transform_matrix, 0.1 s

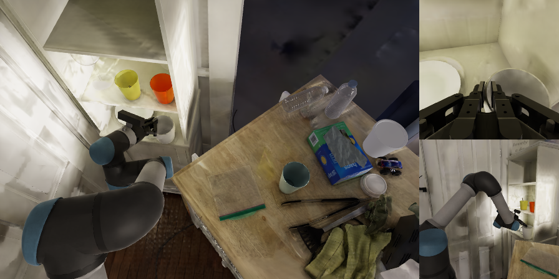R 760 140 42, 73 -38 -57, -42 -90 7, 9. Camera 196 -82 997, 45 0 -89, 0 -100 0
matrix: 0.544 -0.421 0.726 0.760 -0.193 -0.905 -0.380 0.140 0.817 0.067 -0.573 0.042; gripper: 0.009

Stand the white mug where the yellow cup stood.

matrix: 0.542 -0.421 0.727 0.747 -0.193 -0.905 -0.380 0.145 0.818 0.066 -0.571 0.063; gripper: 0.000
